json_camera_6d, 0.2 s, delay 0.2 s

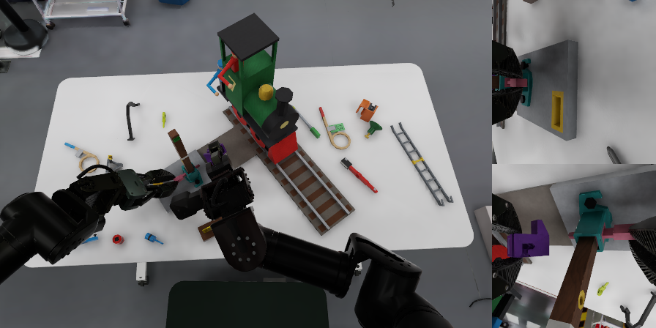R -70 -33 859, -14 -43 89, -41 -79 -44, 28. L -192 44 854, 58 -11 81, -59 -74 32, 11. Camera 856, -1 -39 -92
{"right": {"position": [-0.070, -0.033, 0.859], "rotation": [-0.899, 0.433, 0.060, -0.413, -0.795, -0.445], "gripper": 0.028}, "left": {"position": [-0.192, 0.044, 0.854], "rotation": [-0.560, 0.664, 0.496, -0.591, -0.739, 0.322], "gripper": 0.011}}

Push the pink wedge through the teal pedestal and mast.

{"right": {"position": [-0.070, -0.033, 0.859], "rotation": [-0.899, 0.434, 0.062, -0.414, -0.794, -0.445], "gripper": 0.000}, "left": {"position": [-0.189, 0.045, 0.853], "rotation": [-0.555, 0.662, 0.503, -0.589, -0.740, 0.325], "gripper": 0.026}}
